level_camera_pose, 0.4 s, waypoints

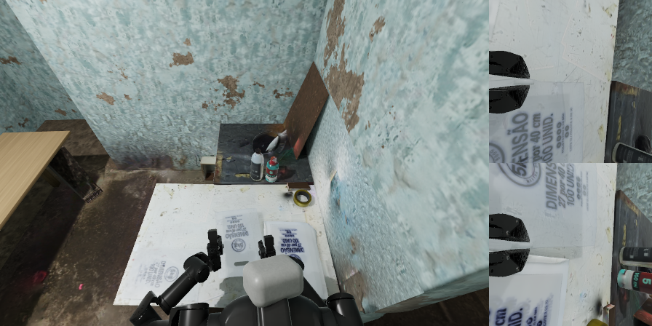R 104 1266 517, -10 64 76, 99 0 13, 9. L -172 1264 544, -9 64 76, 99 0 12, 9. Camera 1353, 0 75 67, 100 0 0
R526817379490564576599500513009 L457816386491564576599500512009

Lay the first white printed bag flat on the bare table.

R519822381489564576599500515000 L450821387489564576599500514000
